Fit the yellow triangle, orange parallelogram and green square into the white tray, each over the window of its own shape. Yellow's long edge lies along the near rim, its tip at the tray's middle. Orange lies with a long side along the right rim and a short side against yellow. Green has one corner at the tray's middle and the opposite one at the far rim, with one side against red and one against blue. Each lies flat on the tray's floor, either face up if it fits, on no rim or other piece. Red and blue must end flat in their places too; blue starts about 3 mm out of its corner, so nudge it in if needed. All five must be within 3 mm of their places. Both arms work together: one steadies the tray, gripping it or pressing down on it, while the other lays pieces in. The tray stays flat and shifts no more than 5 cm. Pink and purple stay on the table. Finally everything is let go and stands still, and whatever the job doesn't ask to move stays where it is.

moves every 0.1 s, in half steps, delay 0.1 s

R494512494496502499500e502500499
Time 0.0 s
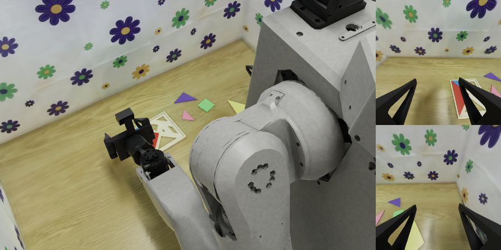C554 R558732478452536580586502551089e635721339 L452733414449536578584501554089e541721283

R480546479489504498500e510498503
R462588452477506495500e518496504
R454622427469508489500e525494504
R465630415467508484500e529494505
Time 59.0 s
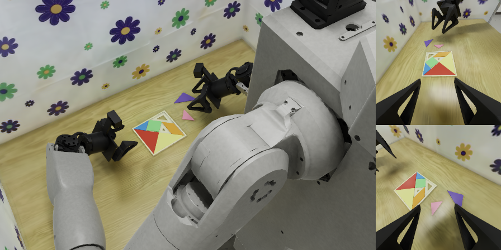C554 R503749453422562512523510597072e622730371 L457748418567550554559508420071e458706287

hold
hold
hold
hold
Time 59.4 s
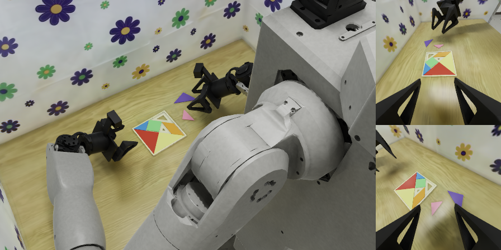C554 R503749453422562512523510597072e622730371 L458748418568550554559508420071e458706287

hold
hold
hold
hold
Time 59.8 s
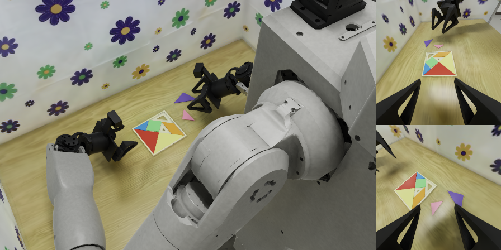C554 R503749453422562512523510597072e622730371 L458748418568550554559508420071e458706287

hold
hold
hold
hold
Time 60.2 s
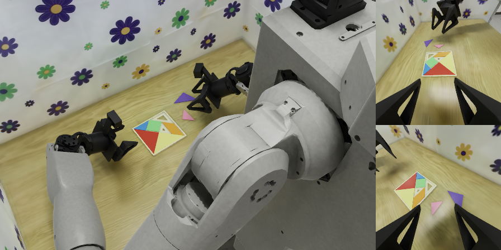C554 R503749453422562512523510597072e622730371 L458748418568550554559508420071e458706287

done
